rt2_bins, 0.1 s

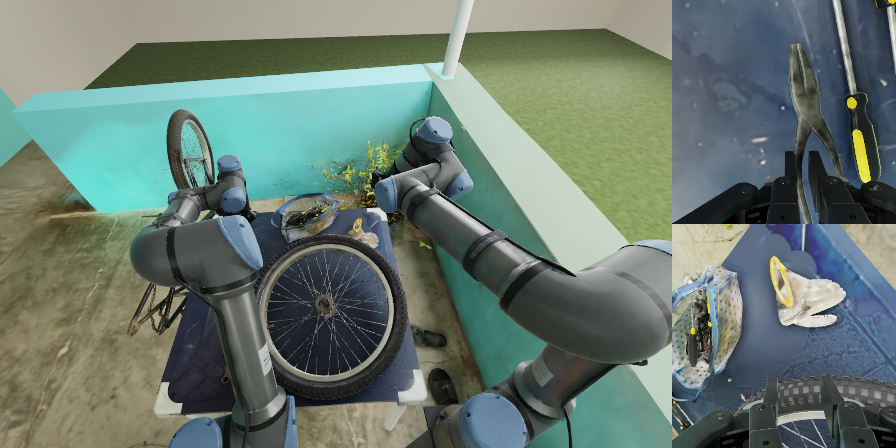R 598 -162 302, 22 31 -92, -63 -68 -38, 31. L 746 339 69, 1 8 -100, 26 96 8, 11. Camera -88 15 969, 67 -4 -74, -7 -100 -2

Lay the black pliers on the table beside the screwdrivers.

0 143 141 120 139 135 117 162 128 129 120 128 128 129 255
